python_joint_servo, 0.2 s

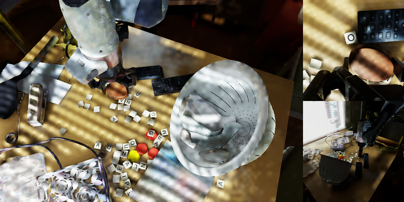R joints -2 31 -8 -124 7 154 -19, 543 -102 21, -2 0 -100, -6 100 0, 70. Camera 852 13 554, -45 -1 -89, 1 100 -1
arm.servo_j([-0.034, 0.536, -0.141, -2.166, 0.124, 2.694, -0.323])
arm.gripper.move(0.070)

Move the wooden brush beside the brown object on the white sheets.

arm.servo_j([-0.051, 0.546, -0.126, -2.164, 0.124, 2.714, -0.344])
arm.gripper.move(0.029)
